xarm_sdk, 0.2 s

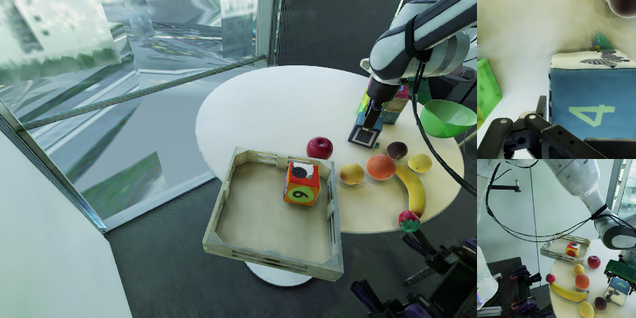R 590 -222 50, 0 1 -100, -49 87 1, 84. Camera 315 448 518, 58 -38 -72, -55 -84 0
arm.set_servo_cartesian([590.3, -222.5, 50.0, 179.5, 0.1, -150.5])
arm.set_gripper_position(817)

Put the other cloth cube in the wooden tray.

arm.set_servo_cartesian([589.0, -222.8, 51.1, 179.5, 0.1, -150.5])
arm.set_gripper_position(414)
